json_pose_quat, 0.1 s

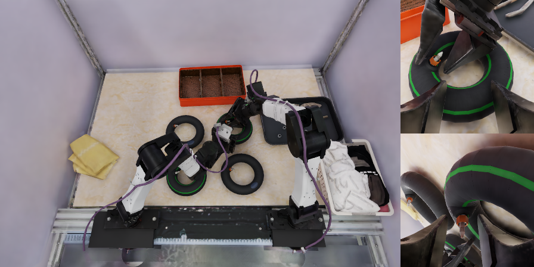R 413 -71 53, 28 58 -77, -38 -66 -64, 38. L 343 -80 62, 83 -56 -8, -56 -83 1, 56. Camera -160 10 979, 48 4 -88, 1 -100 -4
{"right": {"position": [0.413, -0.071, 0.053], "rotation": [0.336, -0.910, 0.235, -0.066], "gripper": 0.038}, "left": {"position": [0.343, -0.080, 0.062], "rotation": [0.202, 0.705, -0.210, 0.647], "gripper": 0.056}}

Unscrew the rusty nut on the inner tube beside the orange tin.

{"right": {"position": [0.413, -0.071, 0.055], "rotation": [0.337, -0.910, 0.231, -0.068]}, "left": {"position": [0.338, -0.070, 0.035], "rotation": [0.183, 0.727, -0.225, 0.623]}}
